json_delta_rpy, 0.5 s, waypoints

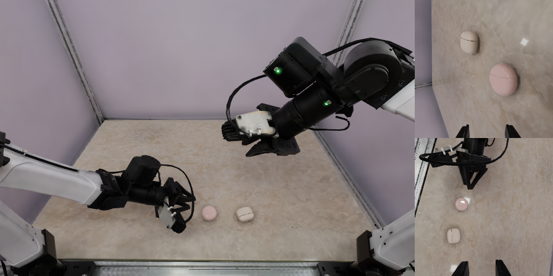R 156 -100 337, 25 52 -82, 90 20 40, 23. L 180 53 88, 18 -80 -58, -29 52 -80, 31. Camera -179 -11 642, 77 1 -64, 1 -100 -1

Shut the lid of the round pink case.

{"right": {"position": {"x": -0.1, "y": -0.3, "z": -0.2}, "rotation": {"roll": -0.1, "pitch": 0.0, "yaw": 0.0}}, "left": {"position": {"x": 1.0, "y": -0.7, "z": 1.8}, "rotation": {"roll": -0.2, "pitch": -0.2, "yaw": 0.0}, "grip": 0.34}}
